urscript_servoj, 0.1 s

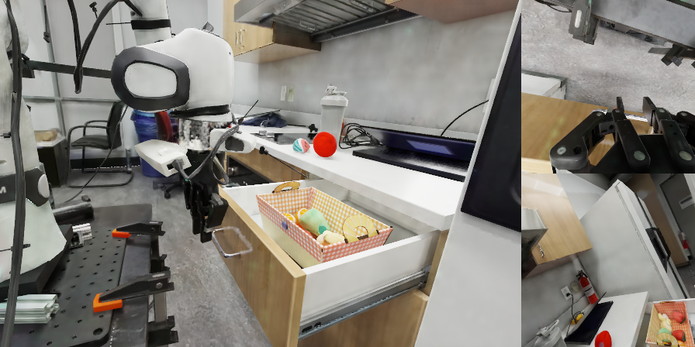R joints 7 2 -7 -172 11 172 -28, 293 -13 124, -3 2 -100, -29 96 3, 32. Camera 222 -464 378, 37 89 -28, 93 -37 6
servoj([0.1150, 0.0311, -0.1271, -3.0033, 0.1851, 3.0061, -0.4887])
rq_move(163)

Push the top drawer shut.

servoj([-0.0569, 0.2613, 0.1087, -2.9300, 0.4035, 3.2154, -0.4574])
rq_move(164)
